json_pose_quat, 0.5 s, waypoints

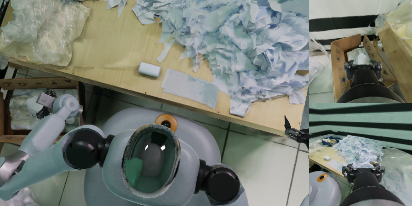R 305 -442 614, 75 33 -57, 40 -92 0, 102. L 151 543 244, 5 57 -82, 100 -9 0, 89. Camera -53 -19 2115, 17 5 -98, 26 -97 0
{"right": {"position": [0.305, -0.442, 0.614], "rotation": [0.094, -0.867, -0.181, -0.455], "gripper": 0.102}, "left": {"position": [0.151, 0.543, 0.244], "rotation": [0.202, -0.705, -0.642, -0.223], "gripper": 0.089}}

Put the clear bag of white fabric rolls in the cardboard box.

{"left": {"position": [0.154, 0.541, 0.250], "rotation": [0.199, -0.709, -0.638, -0.225], "gripper": 0.090}}
